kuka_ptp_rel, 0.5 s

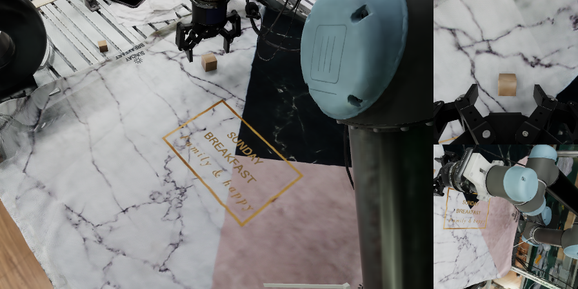R joints -17 -54 69 -104 -89 2, 723 -107 37, 0 0 -100, -30 -95 0, 88. Camera 140 395 728, 43 -41 -81, -65 -76 4

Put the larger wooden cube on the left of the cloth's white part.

PTP_REL {A1 -0.05, A2 0.31, A3 0.32, A4 -0.63, A5 0.00, A6 -0.04}
